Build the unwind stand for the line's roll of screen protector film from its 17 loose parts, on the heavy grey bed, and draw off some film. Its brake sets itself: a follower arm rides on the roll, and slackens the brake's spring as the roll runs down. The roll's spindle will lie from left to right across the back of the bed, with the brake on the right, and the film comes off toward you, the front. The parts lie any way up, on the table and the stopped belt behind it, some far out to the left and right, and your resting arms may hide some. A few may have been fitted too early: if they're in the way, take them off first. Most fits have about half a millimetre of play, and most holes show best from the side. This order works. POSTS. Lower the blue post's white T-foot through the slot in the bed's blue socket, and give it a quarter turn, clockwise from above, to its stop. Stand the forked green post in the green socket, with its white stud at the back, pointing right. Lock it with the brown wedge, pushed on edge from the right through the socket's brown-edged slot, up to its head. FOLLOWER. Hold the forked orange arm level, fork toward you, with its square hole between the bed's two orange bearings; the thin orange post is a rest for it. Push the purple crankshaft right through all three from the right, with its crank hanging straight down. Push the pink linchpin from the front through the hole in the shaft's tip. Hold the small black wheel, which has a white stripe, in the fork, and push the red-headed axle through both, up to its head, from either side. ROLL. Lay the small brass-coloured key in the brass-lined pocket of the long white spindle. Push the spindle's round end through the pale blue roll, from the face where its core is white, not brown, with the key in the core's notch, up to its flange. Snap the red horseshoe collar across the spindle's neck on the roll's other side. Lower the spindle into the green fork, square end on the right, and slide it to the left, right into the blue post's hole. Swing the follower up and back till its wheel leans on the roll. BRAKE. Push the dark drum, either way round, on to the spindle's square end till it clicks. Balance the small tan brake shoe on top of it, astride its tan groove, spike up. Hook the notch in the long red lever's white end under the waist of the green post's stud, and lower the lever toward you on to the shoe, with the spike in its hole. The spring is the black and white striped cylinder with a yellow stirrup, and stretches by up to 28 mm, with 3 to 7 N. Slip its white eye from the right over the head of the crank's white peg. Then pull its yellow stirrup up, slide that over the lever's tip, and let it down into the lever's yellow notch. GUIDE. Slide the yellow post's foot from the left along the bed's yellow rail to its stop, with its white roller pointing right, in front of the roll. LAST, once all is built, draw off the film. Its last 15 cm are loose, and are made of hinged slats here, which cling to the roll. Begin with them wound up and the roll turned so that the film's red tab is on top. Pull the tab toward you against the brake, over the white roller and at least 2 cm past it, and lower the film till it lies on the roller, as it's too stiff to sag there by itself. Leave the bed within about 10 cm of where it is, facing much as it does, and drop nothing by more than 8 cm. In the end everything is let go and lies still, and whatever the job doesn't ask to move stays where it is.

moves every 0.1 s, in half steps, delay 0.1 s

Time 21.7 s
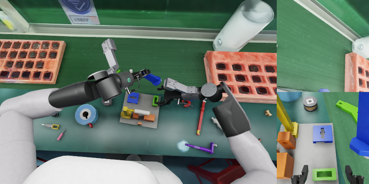C571 R524681312428568515521501598069e602633228 L506647326546575548580442514030e402617277

L469510490505510516490e482474497
L492500498
hold
hold
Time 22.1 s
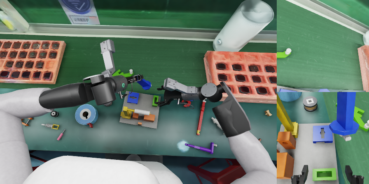C571 R524681312428568515521501598069e602633228 L500649323540578548587451506030e397610276

hold
L502506498500502504490e504496504
L507522488501506510490e513486513
L515540477501512520490e526474524
L512556471502518530490e536460534
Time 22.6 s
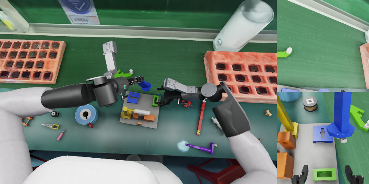C571 R524681312428568515521501598069e602633228 L501652321537580547590456504030e399608278

L500566472504520538490e542448537
L483570479507520542490e544440535
L465566490509518544490e544438531
L454554503511514541490e542442524
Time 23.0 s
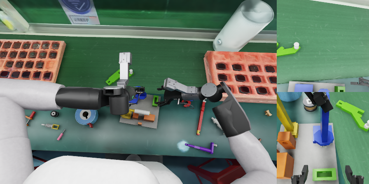C571 R524681312428568515521501598069e602633228 L500665316522586545598480490030e407599285

L454538509510510533490e533452518
L469520510507506522490e521468511
L486508507505502510490e510486503
L498502502
